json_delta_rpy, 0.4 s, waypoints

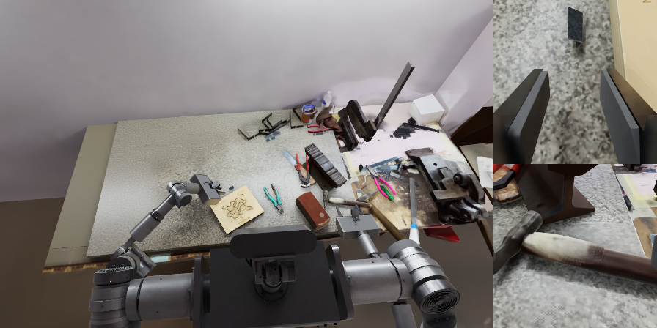R 360 -416 85, 91 1 -41, 2 -100 2, 80. L 517 155 37, 28 -57 -77, -89 -45 0, 25. Camera -95 45 1246, 53 -2 -85, -7 -100 -2

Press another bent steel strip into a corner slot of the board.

{"right": {"position": {"x": 1.4, "y": -0.2, "z": 1.9}}, "left": {"position": {"x": 17.5, "y": -30.7, "z": -16.5}, "rotation": {"roll": -4.4, "pitch": -2.5, "yaw": 0.0}, "grip": 0.30}}
